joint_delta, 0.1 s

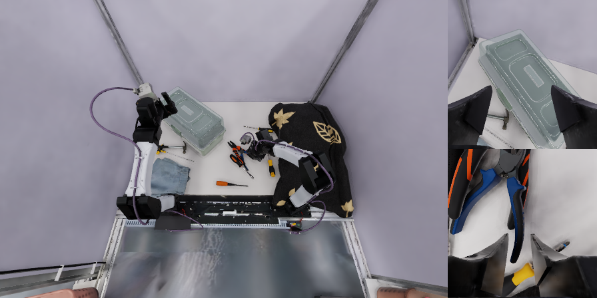R joints 26 94 54 -23 -9 -34, 310 -142 45, 33 35 -88, 86 -49 13, 34. L joints 2 70 78 -21 -5 -16, 397 325 373, 96 12 -24, 19 -95 25, 86. Camera -177 29 982, 49 2 -87, 1 -100 -2

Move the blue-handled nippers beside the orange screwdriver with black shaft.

R506506499509515516466
